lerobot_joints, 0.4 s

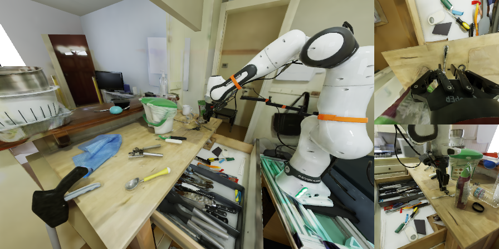R joints -9 11 -22 -122 -3 138 -2, 506 -305 65, 4 -13 -99, 44 89 -10, 35. Camera 476 529 425, 21 -87 -44, -97 -25 5
{"j1.pos": -8.6, "j2.pos": 10.6, "j3.pos": -21.5, "j4.pos": -121.9, "j5.pos": -2.8, "j6.pos": 137.7, "j7.pos": -2.4, "grip.pos": 40}

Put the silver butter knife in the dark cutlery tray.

{"j1.pos": -9.2, "j2.pos": 13.1, "j3.pos": -21.4, "j4.pos": -119.6, "j5.pos": -1.1, "j6.pos": 138.3, "j7.pos": -2.9, "grip.pos": 41}
